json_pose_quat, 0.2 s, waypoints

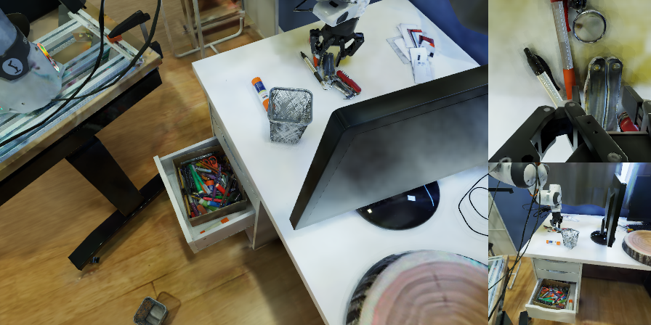R 439 607 21, -1 -2 -100, 80 59 -2, 47. Camera 692 -46 666, -30 35 -89, 75 66 0
{"arm": {"position": [0.439, 0.607, 0.021], "rotation": [0.001, -0.451, -0.893, 0.010], "gripper": 0.047}}

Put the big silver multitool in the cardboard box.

{"arm": {"position": [0.441, 0.609, 0.018], "rotation": [0.000, -0.442, -0.897, 0.003]}}
